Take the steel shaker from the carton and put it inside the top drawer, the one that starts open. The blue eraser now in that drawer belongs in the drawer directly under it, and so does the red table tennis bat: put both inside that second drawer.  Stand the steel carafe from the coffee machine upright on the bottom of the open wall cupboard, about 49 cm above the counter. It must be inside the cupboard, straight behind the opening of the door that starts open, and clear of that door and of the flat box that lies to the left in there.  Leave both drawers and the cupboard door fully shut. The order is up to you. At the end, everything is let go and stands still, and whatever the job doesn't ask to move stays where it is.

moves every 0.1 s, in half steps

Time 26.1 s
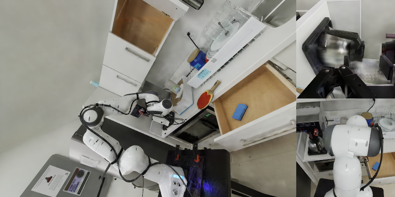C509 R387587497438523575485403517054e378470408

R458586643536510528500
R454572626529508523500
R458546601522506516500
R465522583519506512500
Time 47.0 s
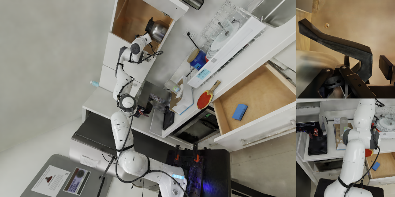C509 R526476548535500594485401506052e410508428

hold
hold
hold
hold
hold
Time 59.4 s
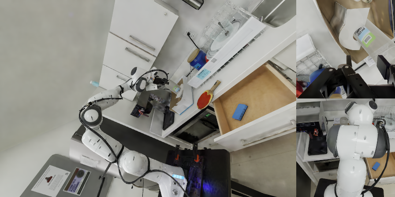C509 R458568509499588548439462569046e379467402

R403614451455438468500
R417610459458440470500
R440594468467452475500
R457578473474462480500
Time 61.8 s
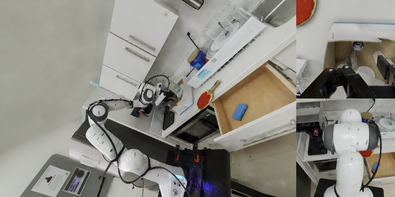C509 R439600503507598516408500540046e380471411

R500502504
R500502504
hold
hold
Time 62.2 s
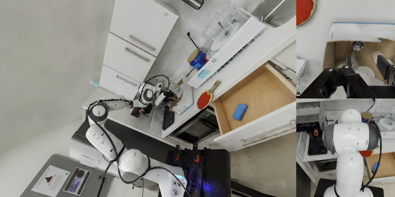C509 R439600503507598516408500540046e380472411

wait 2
R510518513
R517534522497500501500
R519556523493500501500
R517572522490500504500
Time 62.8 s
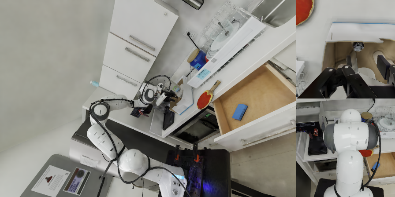C509 R440603504506599515408499540046e381473414

R515580517487500505500
R511582511485500505500
R508570506485502505500
R506556500486502503500
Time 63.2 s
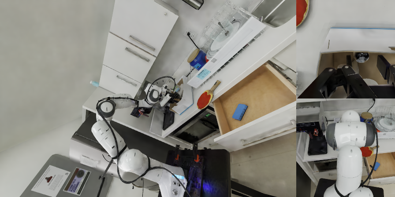C509 R440614504503599511408499540046e385479420

R503544497488502504500
R501536492488502504500
R503524493488502502500
R504514495489502500500
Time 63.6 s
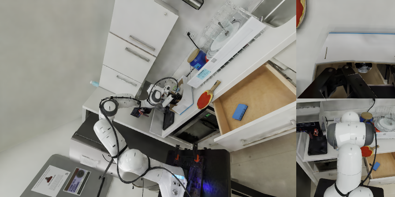C509 R439619504502600509408498540046e387481422

R506506496491502501500
R506502496491502501500
R506502496492502499460
R506504496492502499460
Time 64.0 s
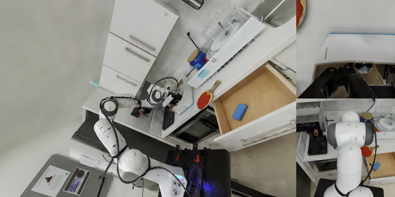C509 R440620504501600508408498540038e387482423

R506504496492502499460
R503504499494502500467
R502504501496500498473
R500504500498500499473
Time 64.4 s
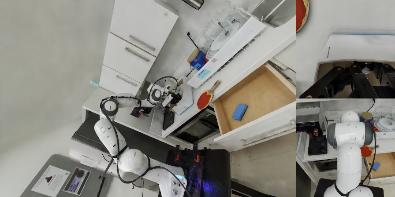C509 R440620503502600505409500540027e387482423

R498504499500500500473
R498504499
R498504499
R498504499
R498504499
R498504499
R498504499
R498504499
R498504499
R498504499
R498504499
R498504499
R498504499
R498504499
R498504499
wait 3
R500478500503500499490
R500452500505500498490
R499420502508500497490
R499386502510500496490
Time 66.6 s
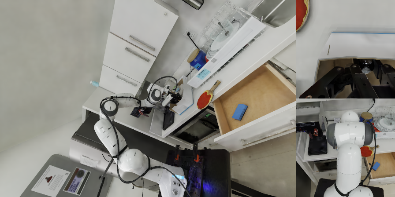C509 R441618504503600506409500540027e386481422

R498352499513500495490
R493332491512500496490
R488316482510500498490
R484308476510500498490
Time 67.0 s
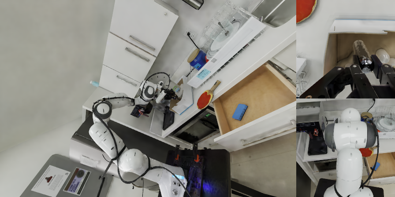C509 R442599507505599511409501541027e382474415

R493328460507504499490
R502350444507508499490
R533402405504526500490
R558446372502542501490
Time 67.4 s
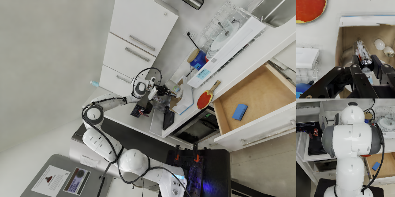C509 R446581500507599513412500547027e377468405

R579480347499552502490
R588496337499558502490
R591500339501558498490
R591502345502560496490
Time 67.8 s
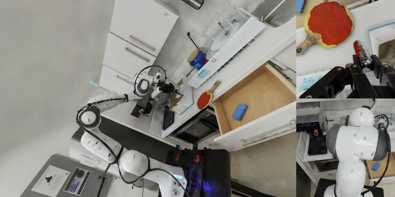C509 R461584477508599508430500571027e378466399

R594504353502558494490
R595506360504556495490
R604508366503550497490
R610516371503548497490
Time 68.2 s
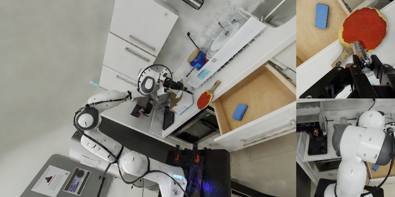C509 R476589453509599505453500588027e382467396

R618526378503546499490
R623534387503544499490
R632538392503544499490
R637542395503544499490
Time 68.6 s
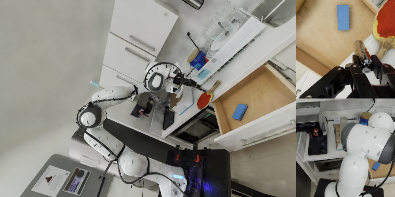C509 R492596432508600502474501597027e391471397

R639548396503544499490
R639552396503544499490
R628570402502546501490
R617588408502548501490
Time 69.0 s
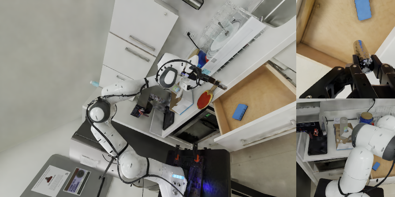C509 R509608414507600499498501600027e405480399

R597608430502538501490
R581620445502526501490
R569628470503518499490
R562632487503514497490
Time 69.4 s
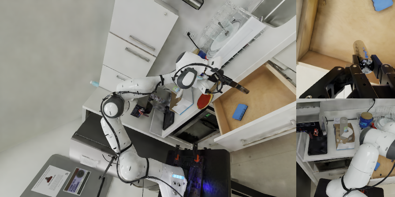C509 R517628402503600497512503599027e418495401

R553628498506512496490
R546626504507512494490
R536606506507510494490
R532586507505508493490
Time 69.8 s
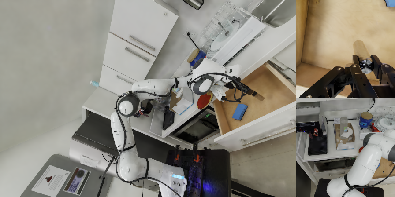C509 R518651401502600497516503599027e427509402

R529558508505506493490
R528538510505504493490
R526520511506504492490
R525512508508502492490
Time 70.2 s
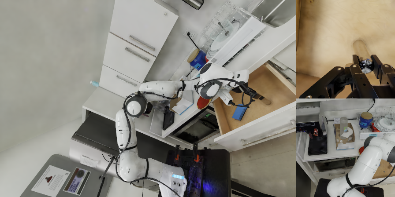C509 R518661400502600496517503599027e430517402

R522500509507502494490
R520500508507502494490
R518500508505502493490
R518500510505502493490
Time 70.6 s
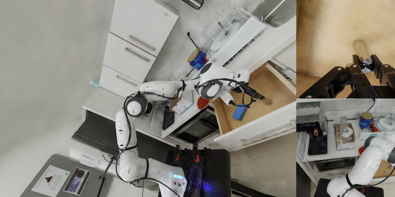C509 R519661400503600497517502598027e430517401

R518500510505502493490
R518500510504502495490
R516498509504502495490
R516498509504502495490
R516498509504502495490
R516500509504502495490
R513500505
R507500503
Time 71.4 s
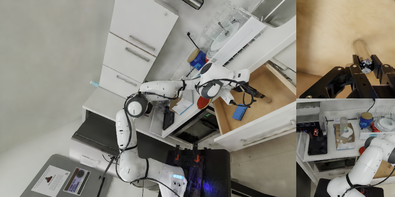C509 R520661401505600498518501598027e430518401

R504500502
hold
R502498501500498500517
R500498500500498500517
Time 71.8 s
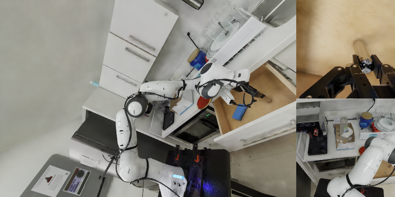C509 R521661401505600499519500598030e430518401

R500498500500498500517
R502496501500498500510
R504488500
R504484500
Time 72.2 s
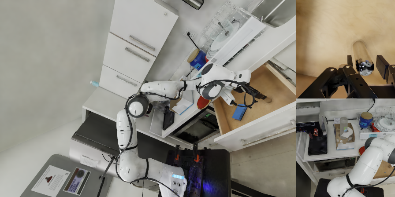C509 R521662402505600499518500598044e431519401

R503486499
R499488497
R494490498
R494490498
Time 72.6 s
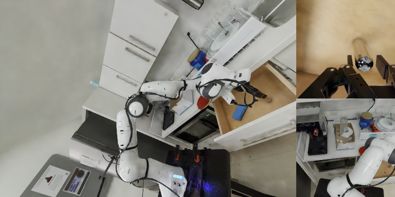C509 R522661402506600499518500598043e431519401

R492492499
R492494499
R490496498
R488498497
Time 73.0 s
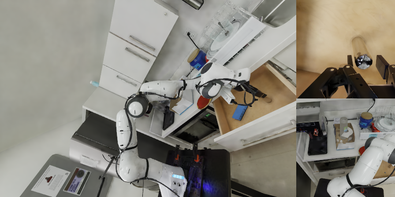C509 R522661402506600499518500598043e431519401

R488498497
R492498499
R496498500
hold
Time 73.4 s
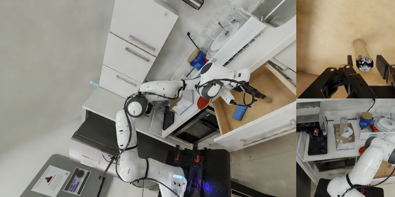C509 R521660401505600499518500598043e430518401

hold
hold
hold
R500476500500500500540
R500450500500500500540
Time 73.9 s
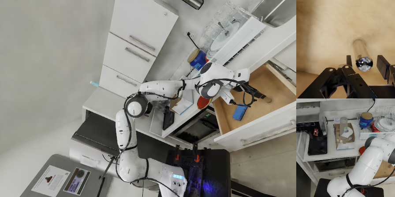C509 R521659401505600499518500598051e430517401

R491436505500498500540
R481430509502494501532
R446444530506478502522
R416462545508462506513
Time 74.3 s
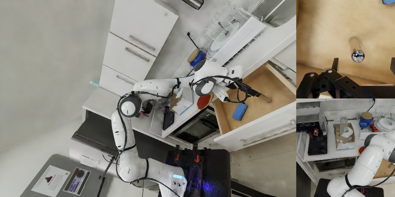C509 R518651404504600502512498599086e427509400

R387480563512450507500
R375490571515444506500
R393498559514450502500
R414504544512458498500
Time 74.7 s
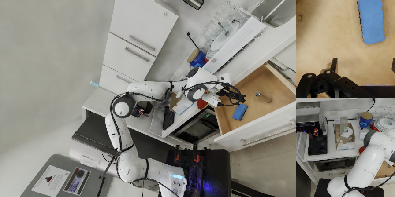C509 R500650415496599509486490599087e423501398

R426516536510468496500
R430528538507476494500
R442536534505484493500
R452538532504488495500
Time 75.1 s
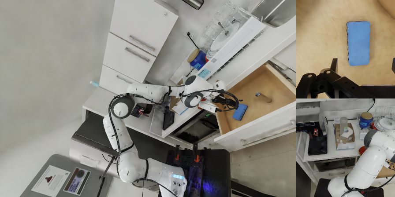C509 R487654421493599512473486595087e422499397

R478526521502494494500
R501516509503498493500
R517510501501500492500
R522508498501502492500
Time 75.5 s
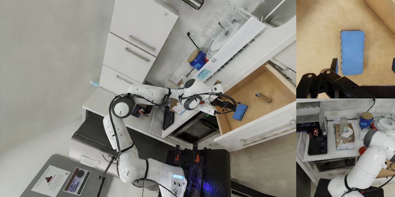C509 R483656423492599513470485594087e422499397

R522508498501502492500
R522508500501502492500
R517508501500502494500
R511510500
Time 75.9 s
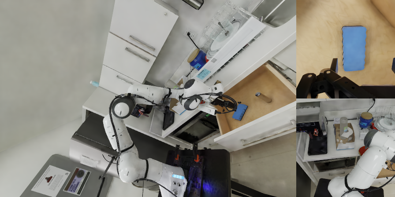C509 R485656423495599513471486595087e423499397

R506508500
R504506502
R506504502
R506500502
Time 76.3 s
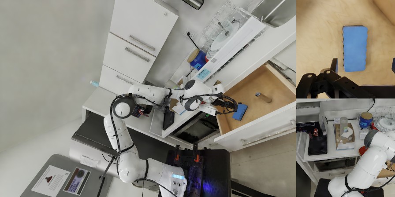C509 R485657423496599513471486595087e423500397

R506500502
R504500502
hold
hold
